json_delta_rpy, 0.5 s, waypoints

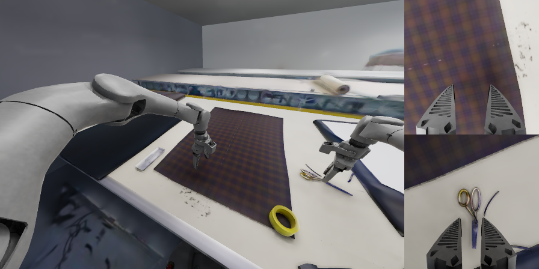R 455 -663 50, -1 -1 -100, 69 -72 0, 61. L 556 50 61, 1 1 -100, -75 66 0, 100. Base. Camera 53 26 633, 82 2 -57, 1 -100 -2

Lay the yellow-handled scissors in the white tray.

{"right": {"position": {"x": 1.0, "y": -7.9, "z": -16.9}, "rotation": {"roll": 0.2, "pitch": -0.5, "yaw": -1.0}, "grip": 0.52}, "left": {"position": {"x": 0.1, "y": 0.1, "z": -0.2}, "grip": 0.85}}
